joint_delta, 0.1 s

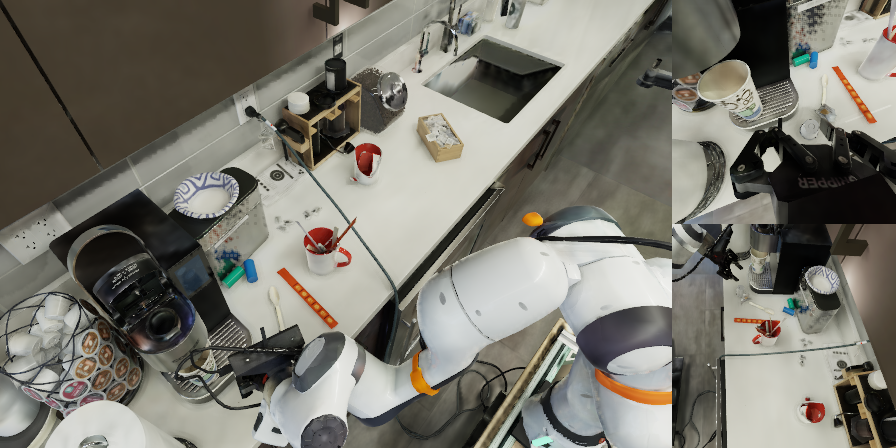R joints 33 17 13 -119 -76 138 -58, 535 401 107, 71 -13 -69, -28 -95 -11, 69. Camera 187 525 999, 43 -44 -79, -72 -69 -1

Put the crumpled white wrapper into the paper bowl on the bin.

R446484516496670533346501
